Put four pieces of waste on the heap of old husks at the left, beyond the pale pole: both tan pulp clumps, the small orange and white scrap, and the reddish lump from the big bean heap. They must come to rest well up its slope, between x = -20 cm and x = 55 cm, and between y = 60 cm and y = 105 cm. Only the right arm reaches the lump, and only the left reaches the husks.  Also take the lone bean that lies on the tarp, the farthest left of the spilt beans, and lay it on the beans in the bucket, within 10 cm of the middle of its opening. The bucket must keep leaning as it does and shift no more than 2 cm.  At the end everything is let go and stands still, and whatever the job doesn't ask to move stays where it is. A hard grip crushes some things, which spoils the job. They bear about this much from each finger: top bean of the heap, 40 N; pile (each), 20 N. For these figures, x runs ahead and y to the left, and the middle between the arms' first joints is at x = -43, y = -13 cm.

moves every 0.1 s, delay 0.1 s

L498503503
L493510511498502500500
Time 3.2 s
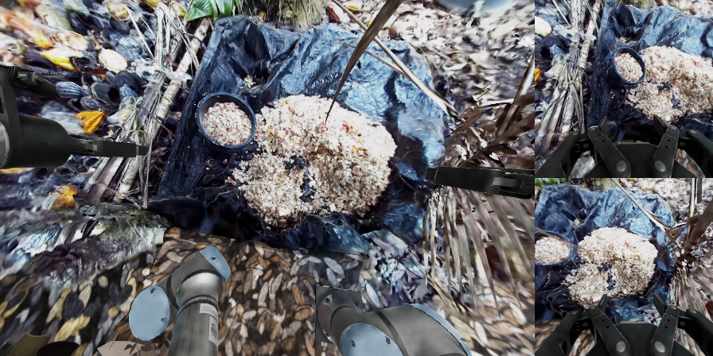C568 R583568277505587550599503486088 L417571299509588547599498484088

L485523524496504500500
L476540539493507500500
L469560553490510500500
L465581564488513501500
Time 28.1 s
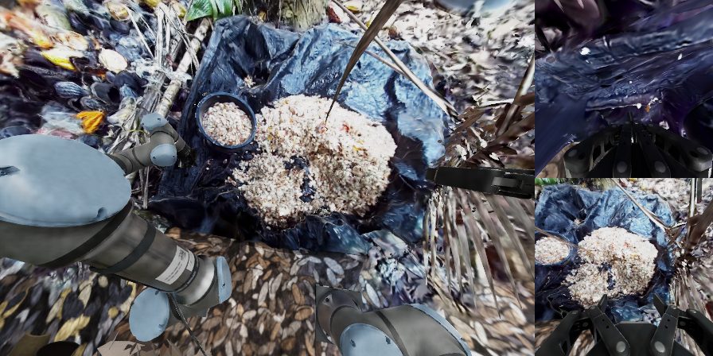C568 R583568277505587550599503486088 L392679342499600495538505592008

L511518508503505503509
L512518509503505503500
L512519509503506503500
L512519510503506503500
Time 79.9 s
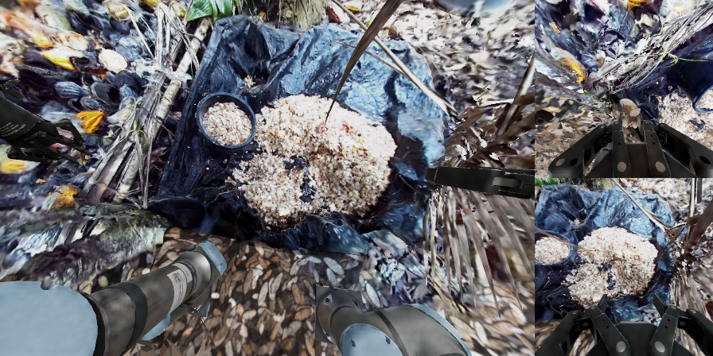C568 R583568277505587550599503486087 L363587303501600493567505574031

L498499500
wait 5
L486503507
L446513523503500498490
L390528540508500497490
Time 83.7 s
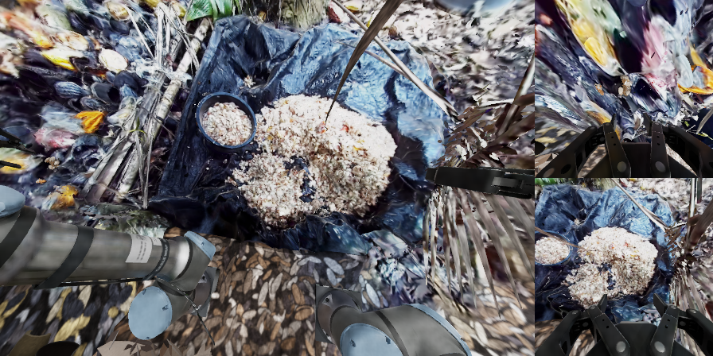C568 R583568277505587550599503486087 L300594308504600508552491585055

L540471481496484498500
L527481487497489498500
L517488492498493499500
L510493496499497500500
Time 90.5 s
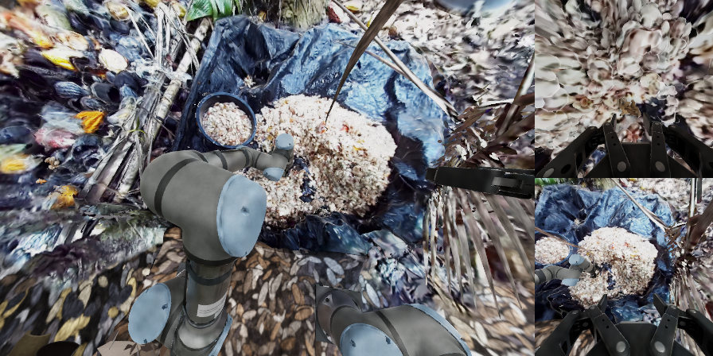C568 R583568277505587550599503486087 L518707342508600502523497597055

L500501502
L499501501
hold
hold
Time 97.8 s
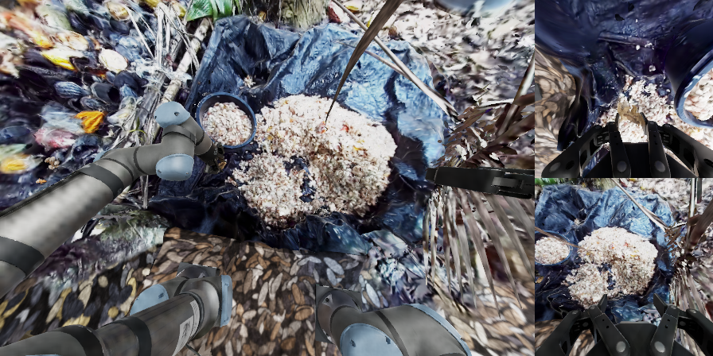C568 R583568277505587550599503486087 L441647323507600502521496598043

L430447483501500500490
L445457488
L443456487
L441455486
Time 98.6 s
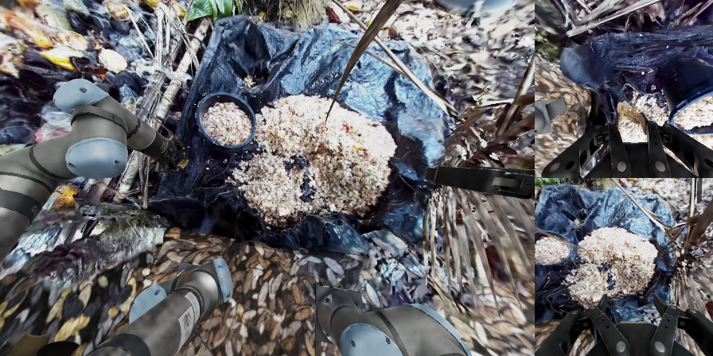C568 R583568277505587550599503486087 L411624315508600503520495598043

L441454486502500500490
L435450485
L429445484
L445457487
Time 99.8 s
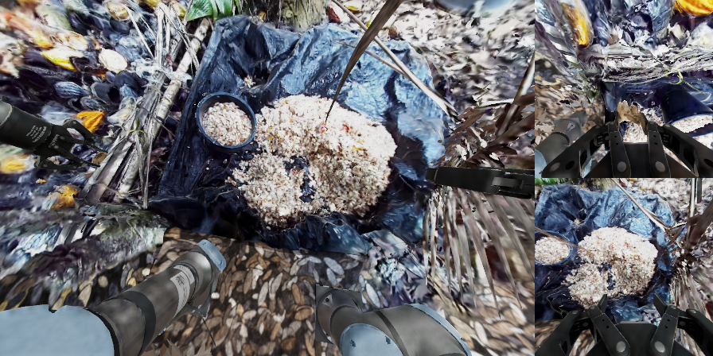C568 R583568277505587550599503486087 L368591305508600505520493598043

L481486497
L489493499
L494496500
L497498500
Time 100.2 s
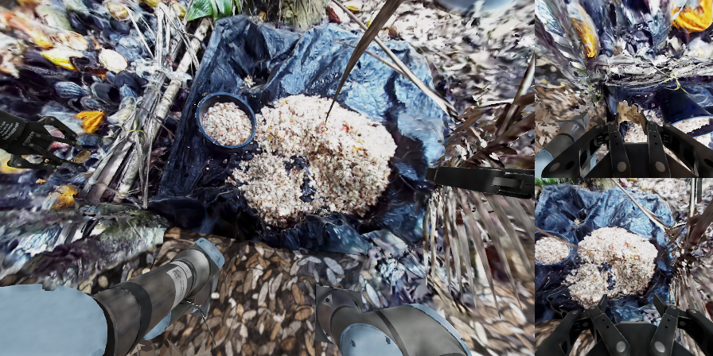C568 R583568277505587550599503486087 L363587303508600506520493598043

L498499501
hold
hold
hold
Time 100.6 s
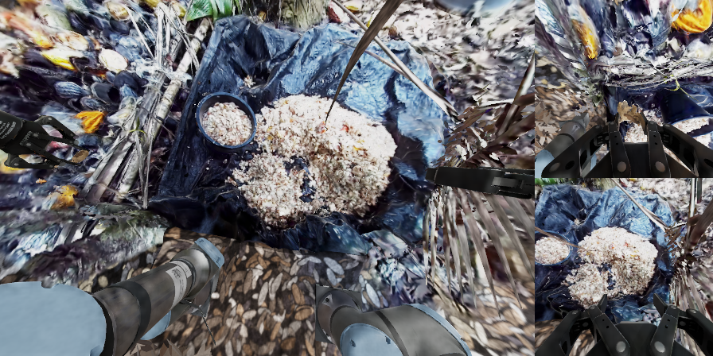C568 R583568277505587550599503486087 L362587303508600506520493598043

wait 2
L486505504501500499490
L447516511504501498490
L393534516507501497490
L399532514507501498490
L358550508509501498490
L389540503507500499490
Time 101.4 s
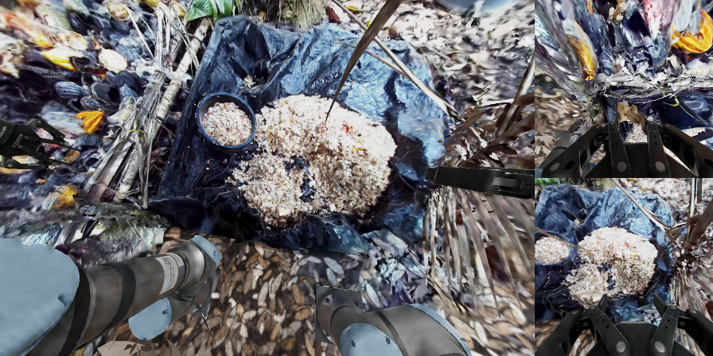C568 R583568277505587550599503486087 L344592307510599510521488597043

L361555491509500499490
L394543490507500500490
L382552480508500500490
L398547477507500501490
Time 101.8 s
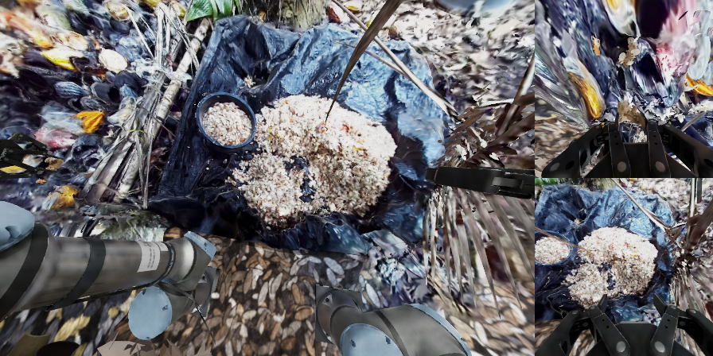C568 R583568277505587550599503486087 L314604306511598516521482596043

L423536481506500500490
L449524486504500500490
L472514492
L486507496
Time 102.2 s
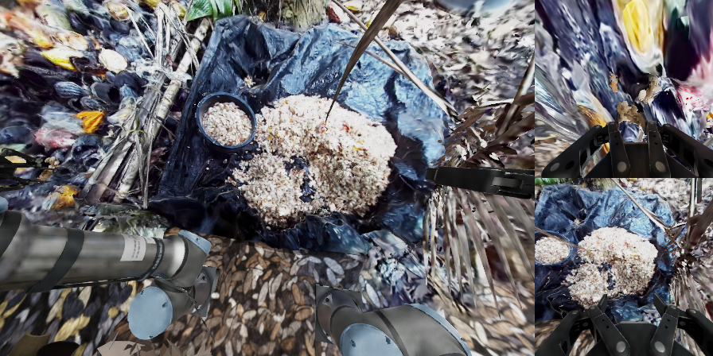C568 R583568277505587550599503486087 L294613301511597521521477595043

L494503498
L497501499
hold
hold
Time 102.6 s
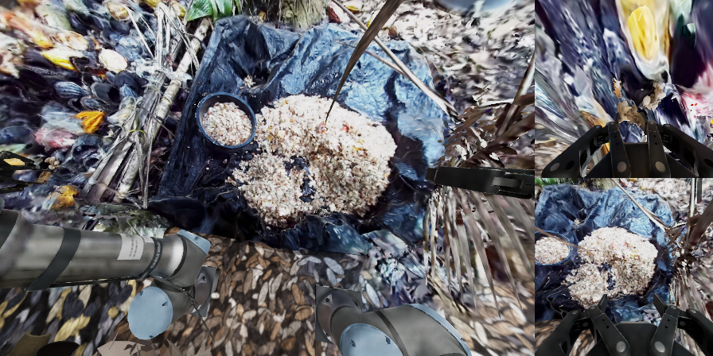C568 R583568277505587550599503486087 L292614301511597522521476595043

hold
hold
hold
L501500500500500500537
L501500500500500500537
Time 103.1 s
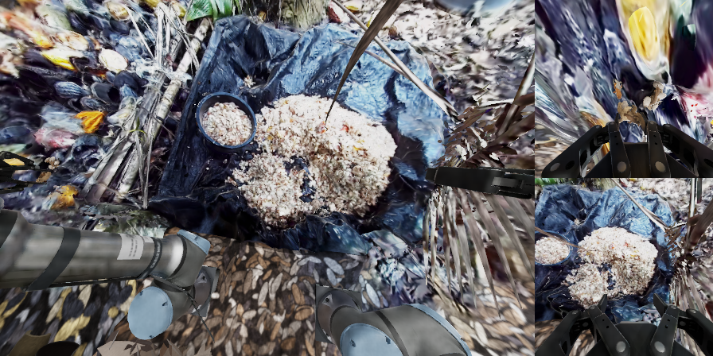C568 R583568277505587550599503486087 L292614301511597522521476595043

L501491498500500501537
L501482496499501501537
L510468496498504502529
L520457497496508503514
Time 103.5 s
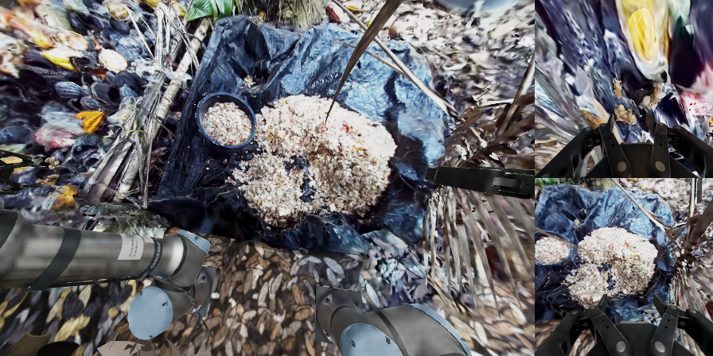C568 R583568277505587550599503486087 L292613300511597522521476595065

L534454501495513504500
L546454505493517505500
L549459506493517506500
L548464507493517506500
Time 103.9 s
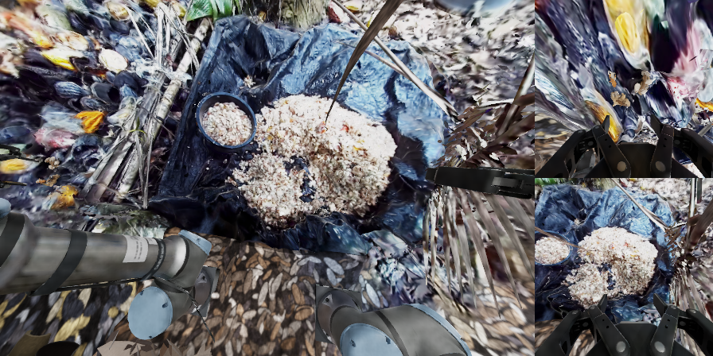C568 R583568277505587550599503486087 L299602300510598517530481593079

L540471506494514505500
L533477505495512504500
L522485503497508503500
L514490502498505502500
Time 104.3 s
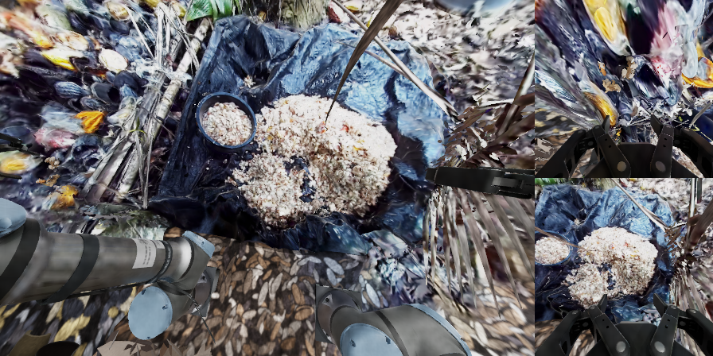C568 R583568277505587550599503486087 L309595302507599511542487590079

L507495501499503501500
L504497501
L502499500
hold
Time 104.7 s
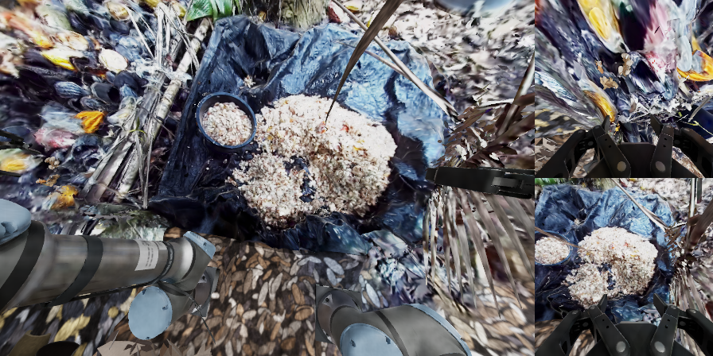C568 R583568277505587550599503486087 L311593302506599509545489588079

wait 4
R497505504499500499500
R487520516496499497500
R472542532491497494500
R453568547487495489500
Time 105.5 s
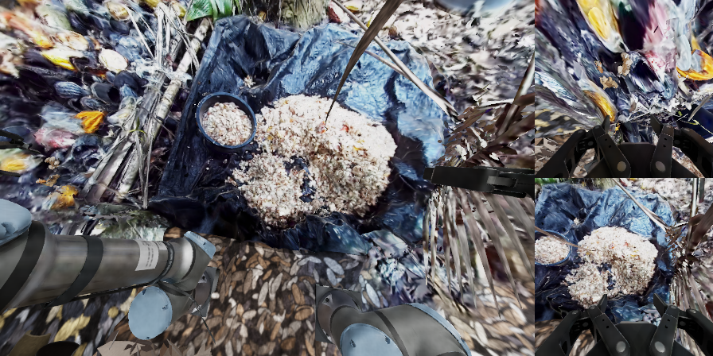C568 R582570278505587549599502486087 L312593302506599509546489588079

R433591557484493484500
R442577546487494486500
R428588544488493481500
R417595538489491477500
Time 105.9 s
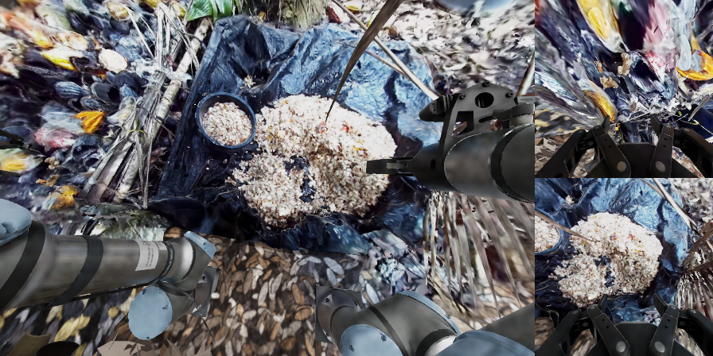C568 R569588290513591539599490491087 L312593302506599509546489588079

R431577528492492481500
R422584522494490477500
R419583515497488476500
R417583509499486474500
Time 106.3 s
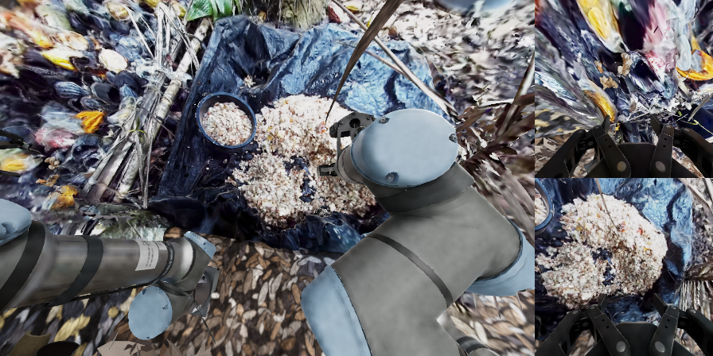C568 R551608297526591533596473499087 L312593302506599509546489588079

R423575503501486476500
R439558499502488481500
R459538498502492487500
R476522498502495493500
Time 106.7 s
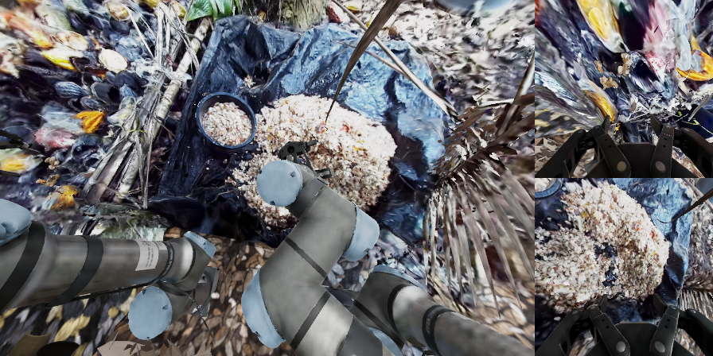C568 R533626299539584536589455509087 L312593302506599509546489588079

R488512499501497496500
R494506499
R497503500
R499502500
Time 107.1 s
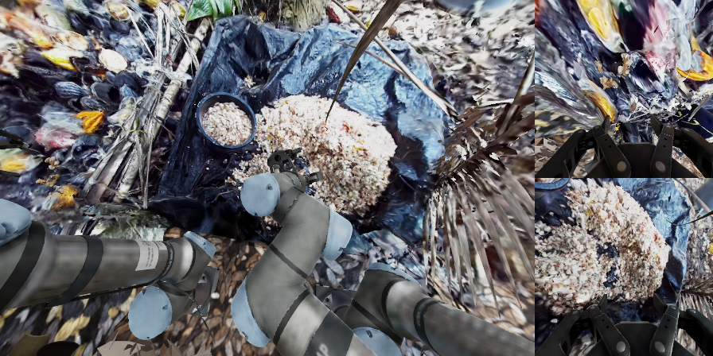C568 R529630298542582539586451512087 L312593302506599509546489588079

hold
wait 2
R499499502
R497497507498500499500
R494494514496498498500
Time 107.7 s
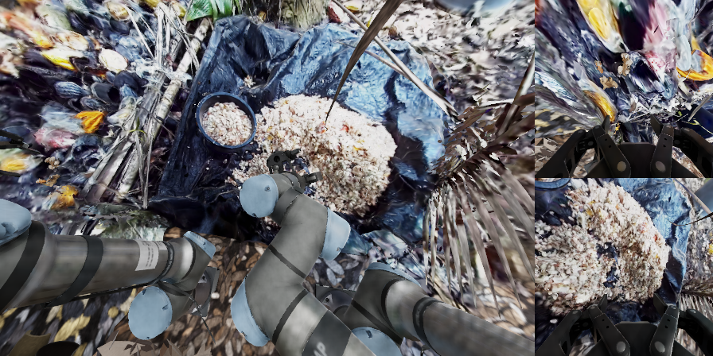C568 R529630299542582539586450512087 L312593302506599509546489588079

R491490525493497496500
R488488536490495494500
R486487547487494493500
R485488559484492492500
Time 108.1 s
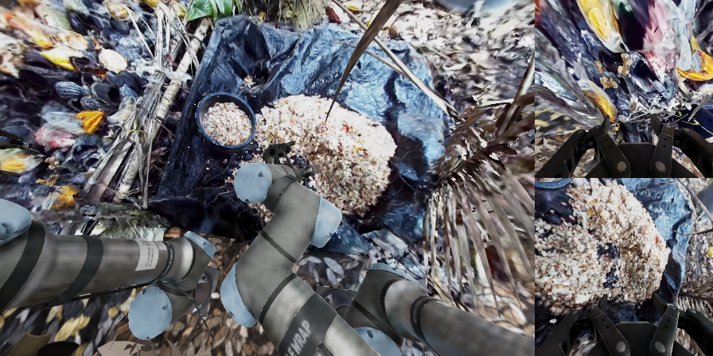C568 R526628304544582536584448516087 L312593302506599509546489588079

R487491570481491491500
R490495580478490491500
R495501588475489491500
R502508595474488492500
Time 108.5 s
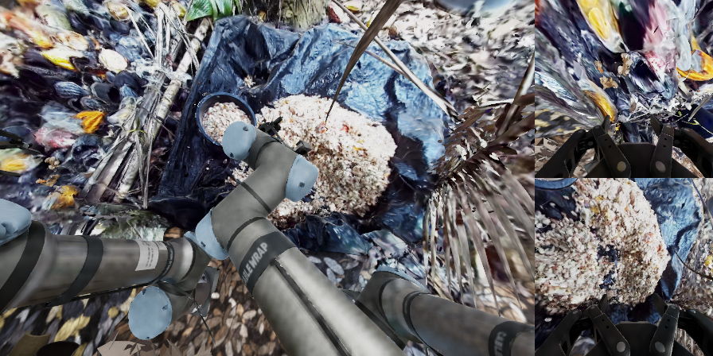C568 R523626319548584527578445530087 L312593302506599509546489588079

R510517600472488494500
R520525602471487495500
R530534602471487497500
R540542599470487499500
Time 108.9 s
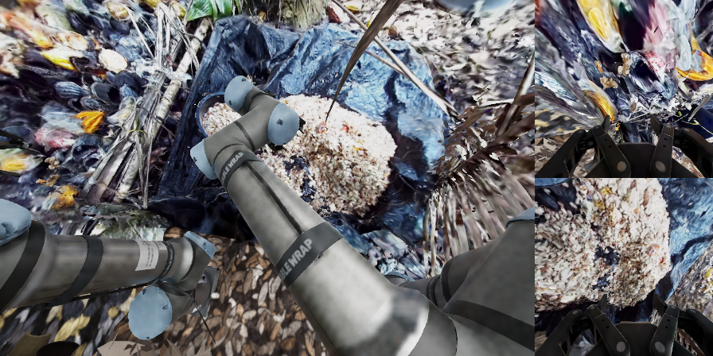C568 R524629343551585513571450550087 L312593302506599509546489588079

R549550593471487500500
R557555586471487502500
R563560577473488503500
R567561566474489505500
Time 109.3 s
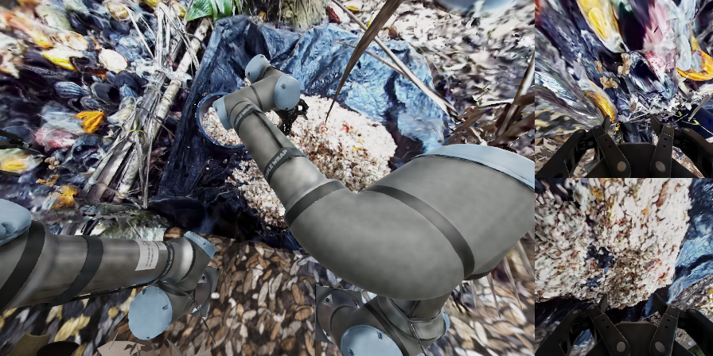C568 R534640366552586498564463568087 L312593302506599509546489588079

R569561556476490506500
R567559545479490506500
R563555535481491506500
R556548526485493506500
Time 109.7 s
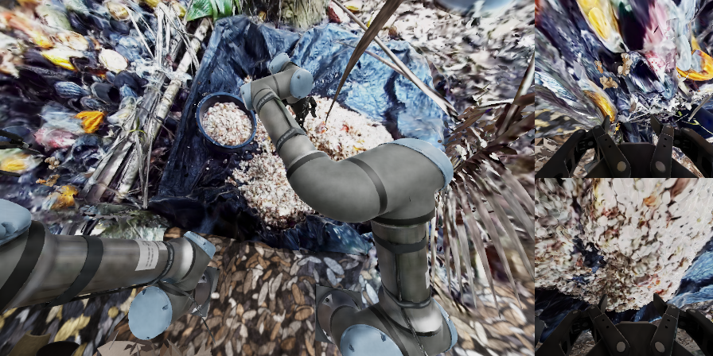C568 R549654381549586485558481579087 L312593302506599509546489588079

R546540518488494505500
R534529512491496504500
R522518507494498503500
R513510504496499502500
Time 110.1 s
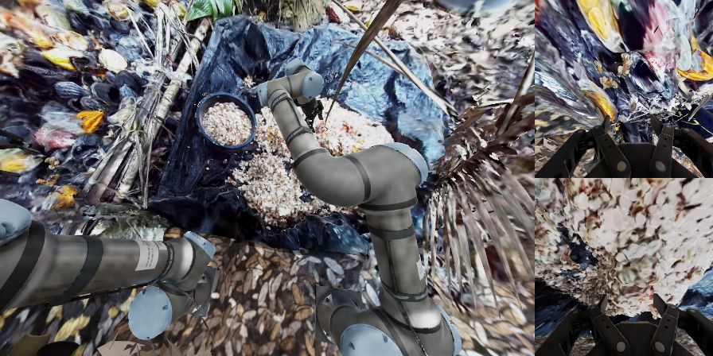C568 R561665386547586478554492584087 L312593302506599509546489588079

R507505502
R504502501
R502501500
hold
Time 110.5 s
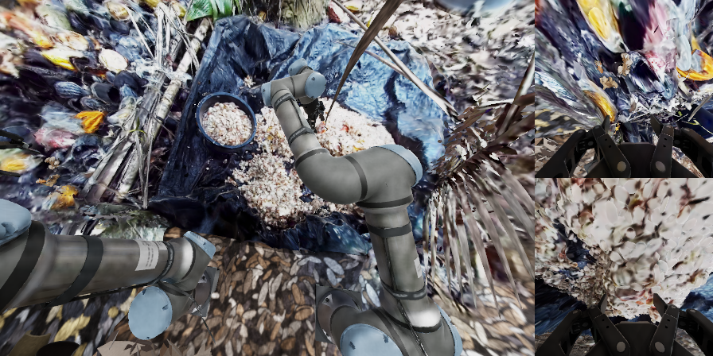C568 R563666387546586476554495584087 L312593302506599509546489588079

hold
hold
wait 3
R500500500501500500492
R501501499501500500492
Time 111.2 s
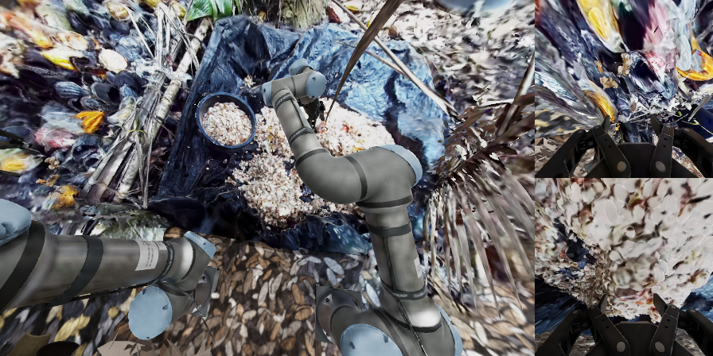C568 R563667387546586476554495584087 L312593302506599509546489588079

R502501499501500500492
R502500500
R503500500
R503501500
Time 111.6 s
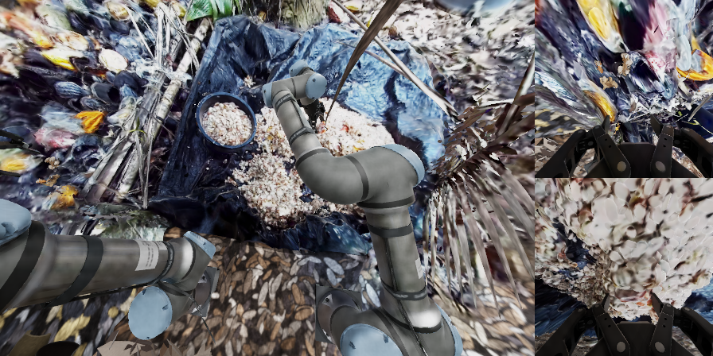C568 R564667387546586476554495584079 L312593302506599509546489588079

R503501499
R503500499
R503500499
R503500500
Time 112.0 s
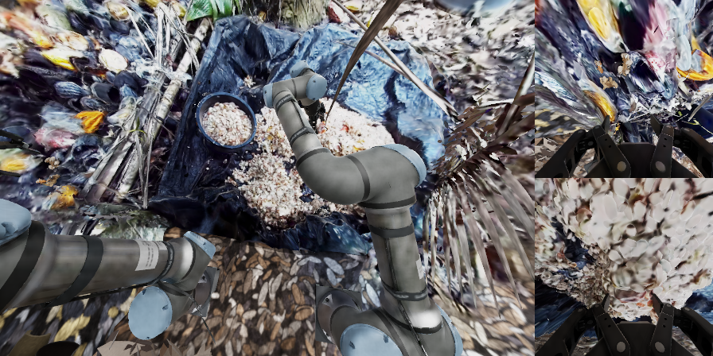C568 R564668386546586476554495584079 L312593302506599509546489588079

R503501500
R503501500
R503501500
R503501500
